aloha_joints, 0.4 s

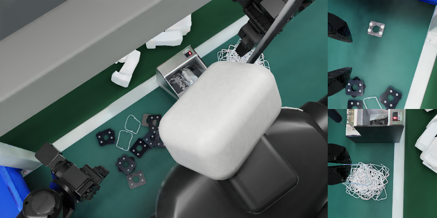R joints -89 -88 101 -128 -151 49 -64, 261 -303 184, 1 5 -100, 4 -100 -5, 1. L joints -75 86 -114 -140 140 9 65, 202 264 87, -1 -1 -100, 27 -96 0, 51. Camera 73 110 1128, 19 -13 -97, -57 -82 0
[-1.317, 1.493, -1.990, -2.435, 2.443, 0.159, 1.128, 0.55, -1.559, -1.540, 1.764, -2.235, -2.641, 0.857, -1.112, 0.01]

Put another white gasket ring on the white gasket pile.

[-1.317, 1.493, -1.990, -2.435, 2.443, 0.159, 1.128, 0.56, -1.483, -1.560, 1.835, -2.230, -2.455, 0.795, -0.996, 0.00]
